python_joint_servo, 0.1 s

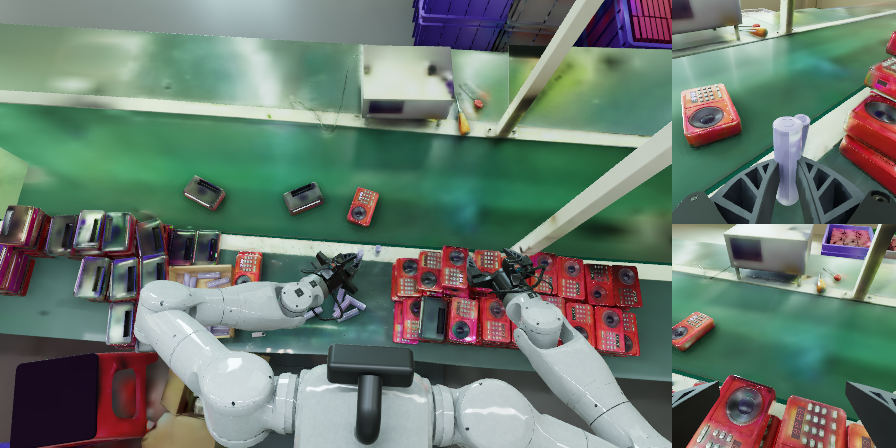R joints -6 21 -29 -132 72 9 -11, 366 -315 226, 79 21 -58, 27 -96 1, 89. L joints 39 -41 20 -107 -62 -11 28, 379 9 85, 64 -61 -47, -67 -74 5, 18. Camera 29 48 1366, 33 2 -94, 7 -100 0
right.servo_j([-0.110, 0.362, -0.503, -2.305, 1.262, 0.164, -0.186])
right.gripper.move(0.089)
left.servo_j([0.679, -0.716, 0.344, -1.872, -1.075, -0.197, 0.482])
left.gripper.move(0.018)

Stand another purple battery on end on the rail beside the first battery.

left.servo_j([0.800, -0.888, 0.331, -1.486, -0.922, -0.541, 0.361])
left.gripper.move(0.000)
